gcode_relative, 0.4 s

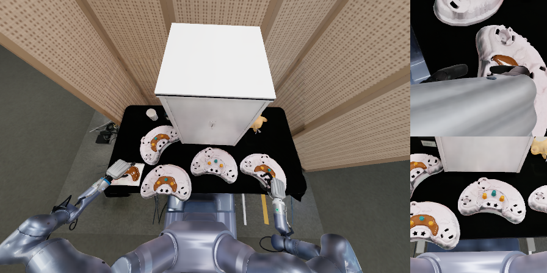R 256 -400 87, 39 50 -78, 89 -42 17, 34, tips 5 99 113, -7 130 139, -14 88 86, -30 82 72, -47 87 67. L 315 459 66, -4 -1 -100, 93 -37 -3, 61, tips -14 98 126, -7 146 141, 8 84 88, 24 83 75, 41 91 65. Camera 222 -24 901, 37 -1 -93, 0 -100 2

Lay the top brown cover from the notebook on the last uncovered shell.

T1 G91 G1 X0.0 Y0.0 Z0.0 A0.0 B0.0 C0.0 S38.5
T2 G91 G1 X-2.3 Y1.4 Z-6.5 A0.5 B0.3 C-1.5 S67.1
